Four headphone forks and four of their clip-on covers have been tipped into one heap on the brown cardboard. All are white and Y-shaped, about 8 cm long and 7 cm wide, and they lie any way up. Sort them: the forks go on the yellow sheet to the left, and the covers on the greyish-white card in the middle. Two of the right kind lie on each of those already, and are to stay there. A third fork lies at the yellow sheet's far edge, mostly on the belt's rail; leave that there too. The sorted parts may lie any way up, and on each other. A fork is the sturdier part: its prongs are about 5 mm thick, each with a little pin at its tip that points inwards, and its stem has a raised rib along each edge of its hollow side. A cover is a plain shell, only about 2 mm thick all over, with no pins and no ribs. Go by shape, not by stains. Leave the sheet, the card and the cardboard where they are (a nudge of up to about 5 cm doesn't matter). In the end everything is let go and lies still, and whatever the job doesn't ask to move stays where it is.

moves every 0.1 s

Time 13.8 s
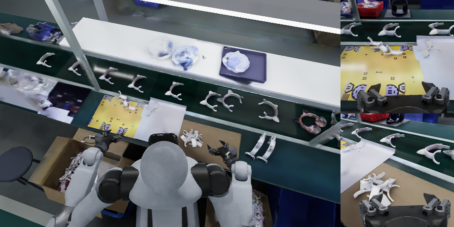C558 R574787376474559577595503531090e575745229 L412787400522560577597498475090e381742251

R501499501e502499500
R504498503e506497501
R508495505501501499500e513494502
R513493508501502498500e519490503
R515491510501502498500e526488505
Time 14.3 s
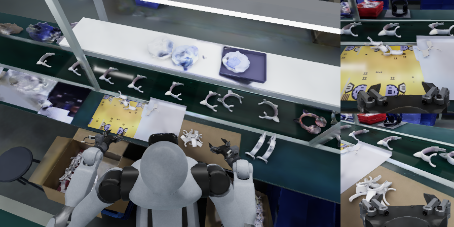C558 R577785379476558578596501529090e582742230 L412787400522560577597498475090e381742251

R517489513501502498500e531485508
R519487516501502498500e536482511
R519485520501503498500e540479515
R519485522501503498500e542476519
R516484524500503498500e544473524
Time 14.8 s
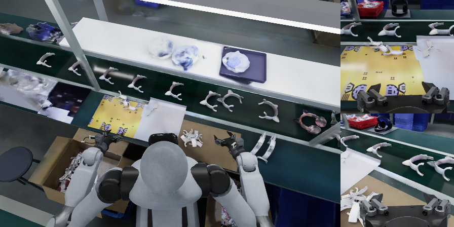C558 R586777389481556580597499524090e601732238 L412787400522560577597498475090e381742251

R515484527499503498500e545471529
R510485529498503498500e544470535
R507487530497503499500e542469540
R501489530497503499500e539468545
R497493530496503499500e535468550
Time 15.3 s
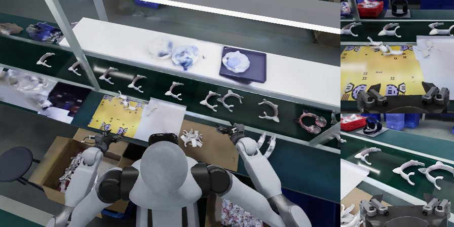C558 R589769405487560579599499517090e622716258 L412787400522560577597498475090e381742251

R489497529494503499500e531469555
R485500527493503499500e526471560
R478504523491502499500e520473563
R474509519490501498500e514476565
R469512514489500498500e508478567
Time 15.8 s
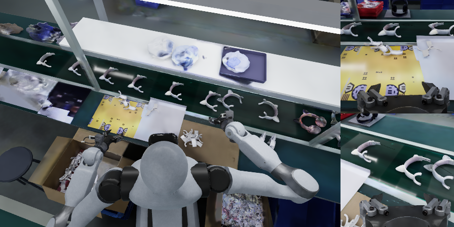C558 R579772416492572568599500512090e634702290 L412787400522560577597498475090e381742251

R466516508488501498500e502482567
R462518502487500497500e497487567
R459519496486499496500e492489565
R461518491487498495500e487491562
R461518486487497495500e484495557
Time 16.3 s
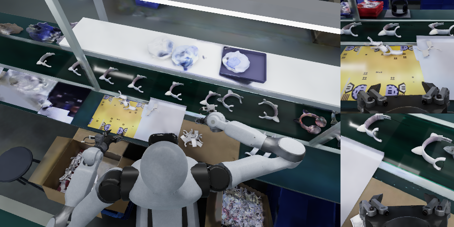C558 R559782414497588548599497513090e631696323 L412787400522560577597498475090e381742251

R463518480487497494500e481498553
R465515478487496494500e479501549
R467513477488496495500e478502543
R472511478490496495500e479503537
R476509478491495495500e480504531
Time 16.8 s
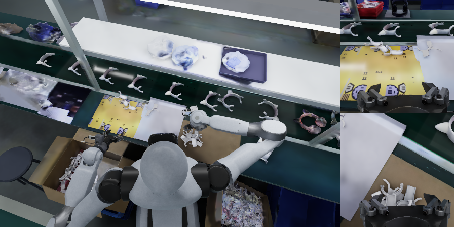C558 R543789401504596528597490521090e620696346 L412787400522560577597498475090e381742251

R480506480492496496500e482504526
R484504484493497496500e485503521
R489503489495498497500e488503515
R493502494e494502507
R498501498e499501502
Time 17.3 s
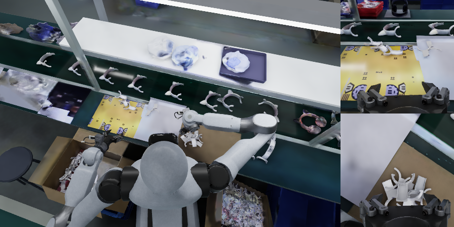C558 R537791395508598519596488526090e614698354 L412787400522560577597498475090e381742251

hold
hold
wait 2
R501510501500499500460
R503520503500499500460
R505526503499500500465e496498505
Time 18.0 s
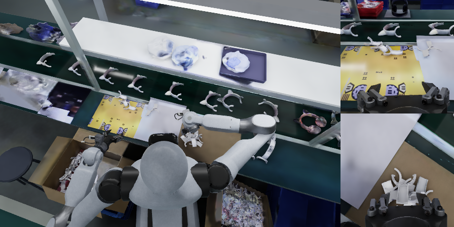C558 R537796396507598519595488527055e614700355 L412787400522560577597498475090e381742251

R505526504499501500484e494494507
R505524506500501499494
R504524506
R503520504
R503515503e494496506
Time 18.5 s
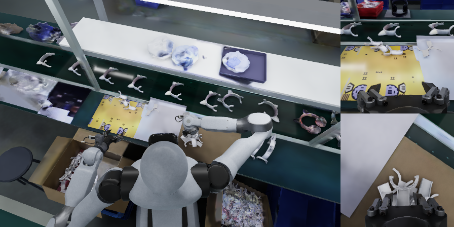C558 R538807398507598519596488527045e612700357 L412787400522560577597498475090e381742251

R501508502e494491506
R503503503
R501501503501500500473
R501500502500500500473
R501500500500500500482
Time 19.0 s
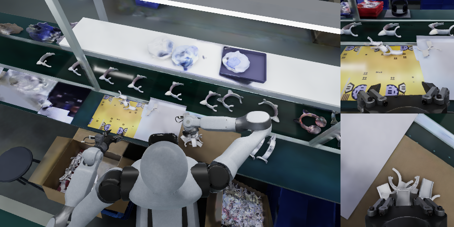C558 R538809398507598519596488527030e611698358 L412787400522560577597498475090e381742251

R501500501500500500489
R501500501500500500489
R500500501500500500489
R501485501
R500470500
R498465502
R498469502e501478496
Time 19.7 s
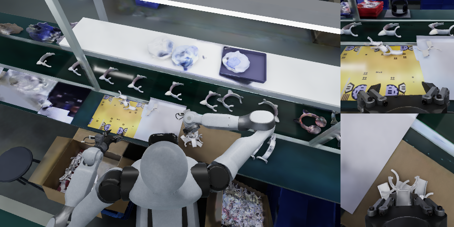C558 R539798398507598518596488526030e612693357 L412787400522560577597498475090e381742251

R499477501e500481498
R500484501
R500493499
R500498500
hold
